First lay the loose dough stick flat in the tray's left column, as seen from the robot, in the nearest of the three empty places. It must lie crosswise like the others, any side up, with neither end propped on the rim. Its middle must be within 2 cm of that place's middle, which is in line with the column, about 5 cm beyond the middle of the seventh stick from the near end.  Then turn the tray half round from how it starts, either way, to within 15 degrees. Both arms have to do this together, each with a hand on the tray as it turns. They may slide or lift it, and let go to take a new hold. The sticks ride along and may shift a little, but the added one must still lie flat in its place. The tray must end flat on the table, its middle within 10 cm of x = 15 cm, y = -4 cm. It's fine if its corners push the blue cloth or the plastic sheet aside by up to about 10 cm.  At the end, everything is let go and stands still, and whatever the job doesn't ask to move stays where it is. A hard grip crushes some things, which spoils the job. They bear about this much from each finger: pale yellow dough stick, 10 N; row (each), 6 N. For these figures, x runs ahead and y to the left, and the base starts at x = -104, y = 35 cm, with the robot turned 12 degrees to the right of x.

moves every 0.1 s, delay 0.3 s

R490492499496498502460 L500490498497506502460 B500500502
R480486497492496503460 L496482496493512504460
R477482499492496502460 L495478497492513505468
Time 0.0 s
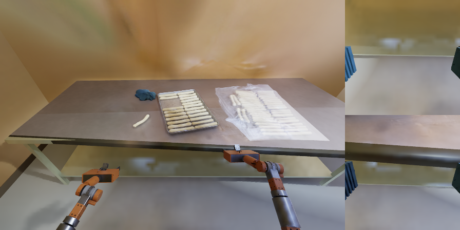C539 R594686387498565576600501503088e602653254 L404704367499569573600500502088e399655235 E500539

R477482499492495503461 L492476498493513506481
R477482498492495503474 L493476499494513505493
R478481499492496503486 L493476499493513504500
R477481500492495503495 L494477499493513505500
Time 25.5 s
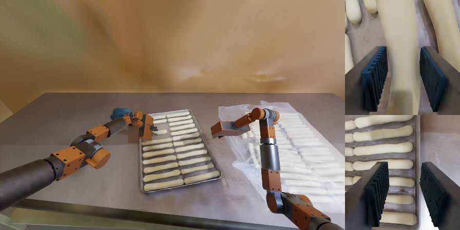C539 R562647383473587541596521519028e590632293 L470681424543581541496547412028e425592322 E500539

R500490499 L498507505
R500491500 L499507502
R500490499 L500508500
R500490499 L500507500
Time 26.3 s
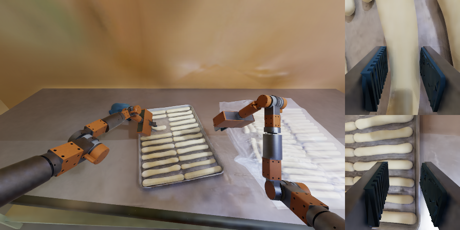C539 R562634390472587541596521520028e592626307 L469675432542581541497547412028e426589328 E500539

R500497499 L500505500
R500497500 L500504500
L500504500e496500501
R500498500 L499504500e495502502
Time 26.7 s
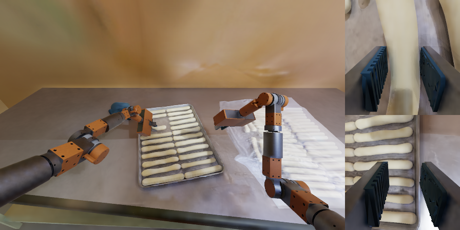C539 R564633387473587541596521518028e591626305 L471676432543581541495547412028e426590329 E500539

L497505500
L499505500
L500505500
L500504500
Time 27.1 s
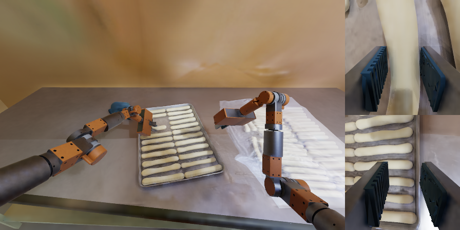C539 R564631387473587541596521518028e591625306 L471676432543581541496547412028e425590329 E500539

L500503500
L500504500
L500503500
L500502500
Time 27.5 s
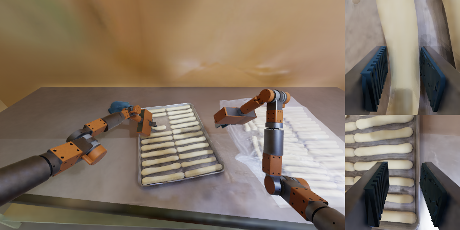C539 R563632386473587541596521518028e590627305 L470679430542581541496547412028e424592328 E500539

hold
hold
hold
hold
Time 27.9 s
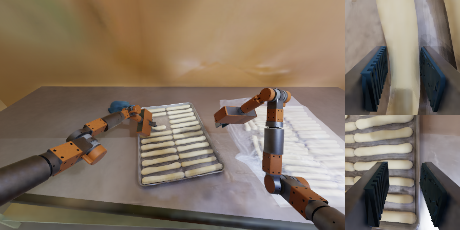C539 R561628387473587541596521519028e589623307 L468676431542581541496547412028e422589328 E500539

hold
hold
L500501500500500500514
L500501500500500500507
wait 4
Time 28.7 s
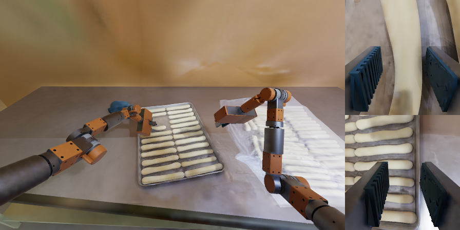C539 R561628387473587541596521519028e589623307 L468675431542581541496547412037e422589328 E500539

hold
L500496498
L500491495
L499485493
L499482491
R500502500e500504501 L500475488e447552483
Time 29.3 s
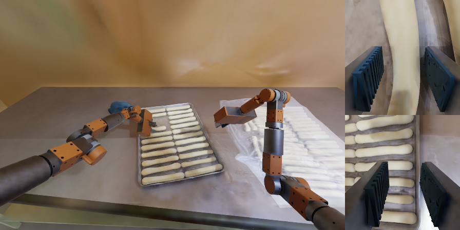C539 R562631386473587542596521518028e590626305 L470678430543581541496547412036e422593327 E500539

R500507500e500509501 L498473485e457537488
R500509501 L500473479
R500505499 L504465473
L504481483
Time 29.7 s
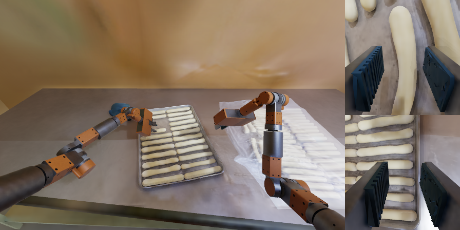C539 R562631390472587541596521520028e592624308 L469670427542581541498546411036e411602324 E500539

L499499497
hold
hold
hold
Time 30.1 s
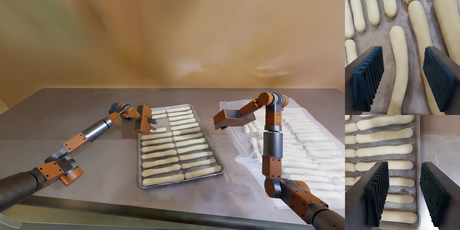C539 R563632387473587541596522518028e591626305 L473659420543581541496547412036e402608322 E500539

L499505504
L498510507
L498508505
L499508505
L499511507
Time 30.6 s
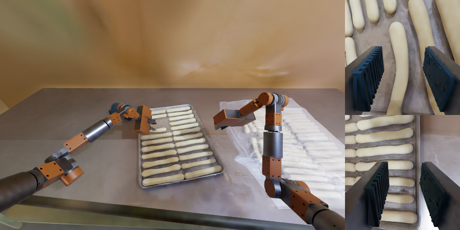C539 R563632387473587541596522518028e591626305 L472661421543581541495547412036e402607322 E500539

L499511507
L498511507
L498511507
L499511507
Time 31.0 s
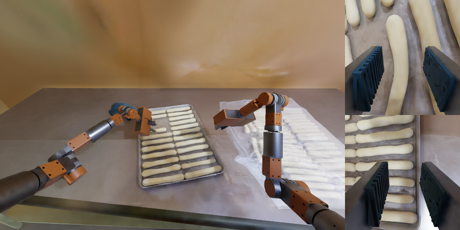C539 R563632387473587541596522518028e591626305 L471666423542581540495547412036e405607323 E500539

L500506504
L500506504
L500508505
L500508504
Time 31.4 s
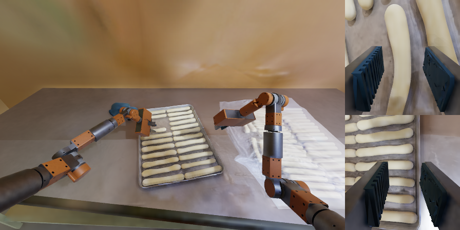C539 R563632387473587541596522518028e591626305 L471670426542581540495547412036e409605324 E500539

L500507504
L500505503
L500504503
L500505503
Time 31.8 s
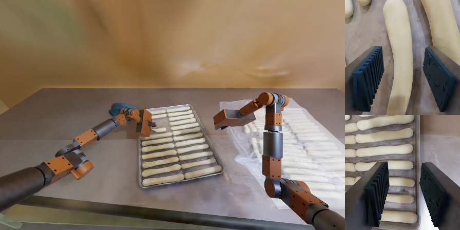C539 R563632387473587541596522518028e591626305 L470674428542581540495547412036e412603325 E500539

L501505503
L501505503
L501504502
L500504501
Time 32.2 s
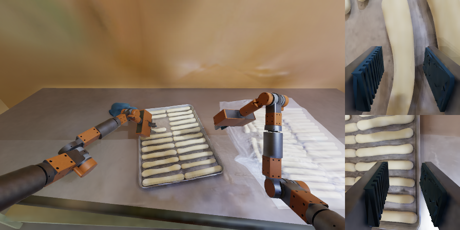C539 R563632387473587541596522518028e591626305 L470676429542581541495547412036e415601326 E500539

L500503502
L500502501
L501502501
L500504502
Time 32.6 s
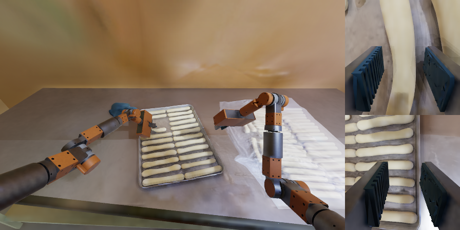C539 R563632387473587541596522518028e591626305 L470677430542581540495547412036e418598327 E500539

L501504502
L501503502
L500503502
L500504502
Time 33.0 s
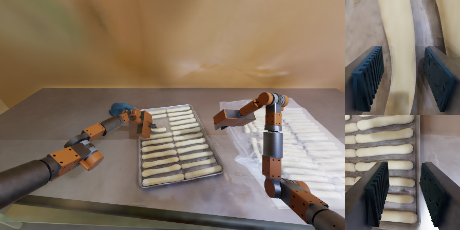C539 R563632387473587541596522518028e591626305 L470679431542581541495547412036e421595328 E500539

L500504501
L500504502
R500498500 L501503501
L501501501
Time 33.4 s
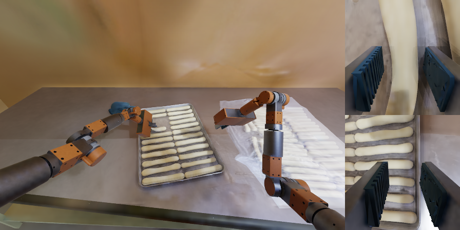C539 R562634386473587541596521518028e590628305 L469680430542581541496547412036e423593327 E500539

R500497500
R500497500
R500498500
hold
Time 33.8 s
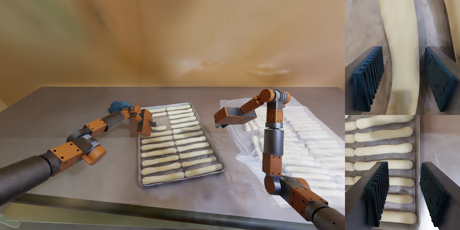C539 R563632386473587541596521518028e590627305 L470679430542581541495547412036e423592328 E500539

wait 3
L500501500500500500495
L500502500500500500495
L500502500500500500495
L500501501500500500495
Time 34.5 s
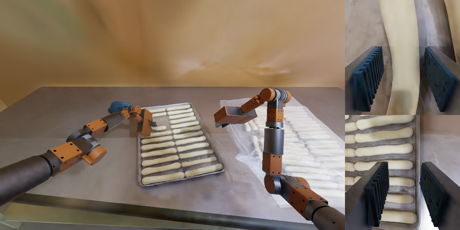C539 R563631386473587541596521518028e590626306 L470678430542581541495547412034e423592328 E500539

L500501500500501500495
hold
hold
hold
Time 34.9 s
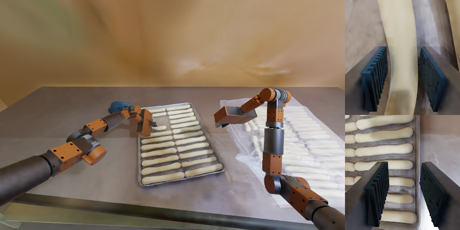C539 R563631386473587541596521518028e590626306 L470679431542581541496547412027e424592328 E500539

L502499500
L503498500500499500500
L503499501500497500500
L504499500500496500500
L504499499500497500500
